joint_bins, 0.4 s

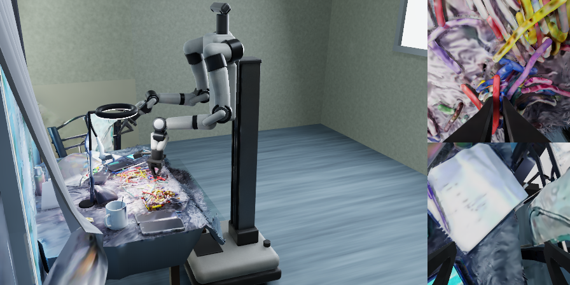R joints 20 14 -2 -122 -5 51 0, 526 -237 150, 73 -11 -67, 3 -98 20, 89. L joints 8 19 -22 -103 -9 78 -19, 407 141 25, 10 -6 -99, -46 -89 1, 10. Torso joints 720. Base. Camera 697 1911 835, -29 -89 -34, -95 31 0

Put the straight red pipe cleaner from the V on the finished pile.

128 128 128 128 128 128 128 252 125 129 128 131 138 126 138 1 128 128 128 128
